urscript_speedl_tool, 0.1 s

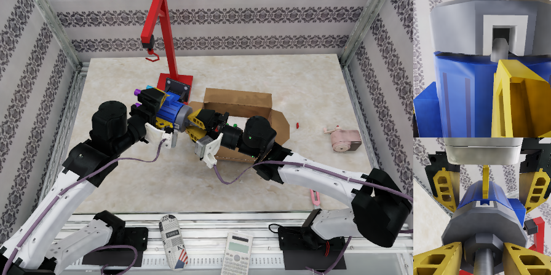R -53 648 410, -92 -5 38, 17 -94 30, 32. L -132 636 444, 52 35 78, -17 94 -31, 86. Camera 956, -2 87 49, 100 2 0

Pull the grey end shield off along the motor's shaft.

speedl(in_tool([-0.004, 0.003, -0.028, 0.00, 0.00, 0.00]), a=5) # right
rq_move(185) # right
speedl(in_tool([-0.020, 0.000, -0.003, 0.00, -0.07, -0.03]), a=5) # left
rq_move(130) # left
